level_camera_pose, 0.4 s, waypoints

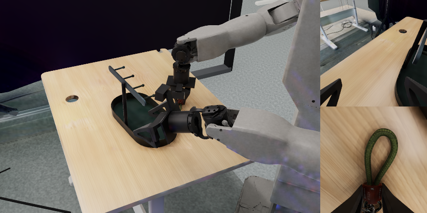R 78 717 1006, 2 100 -1, -99 2 17, 25. L -41 570 697, -85 34 39, 42 1 91, 89. Camera 729, 0 59 80, 100 0 0
R519679501502600499401502517025 L490643424415534539542501591089

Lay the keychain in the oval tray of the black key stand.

R518675502499600499401499514012
